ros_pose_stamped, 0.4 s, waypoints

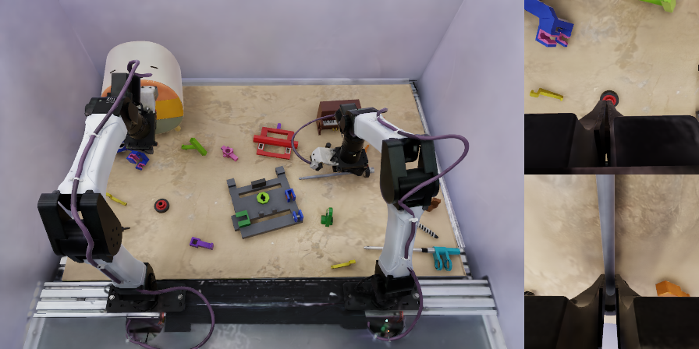R 372 -290 24, -7 -6 -100, 99 9 -7, 9. L 357 307 183, 41 1 -91, 0 -100 -1, 0. Camera -162 13 966, 49 -1 -87, -1 -100 0
right_pose: {position: {x: 0.3723, y: -0.2905, z: 0.0240}, orientation: {x: -0.674, y: -0.737, z: 0.046, w: 0.003}}
right_gripper: {position: 0.0089}
left_pose: {position: {x: 0.3571, y: 0.3068, z: 0.1834}, orientation: {x: -0.978, y: 0.000, z: -0.210, w: 0.003}}
left_gripper: {position: 0.0000}

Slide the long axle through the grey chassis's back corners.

right_pose: {position: {x: 0.3706, y: -0.2898, z: 0.0257}, orientation: {x: -0.675, y: -0.737, z: 0.047, w: 0.006}}
right_gripper: {position: 0.0218}
left_pose: {position: {x: 0.3570, y: 0.3068, z: 0.1835}, orientation: {x: -0.978, y: 0.000, z: -0.210, w: 0.003}}
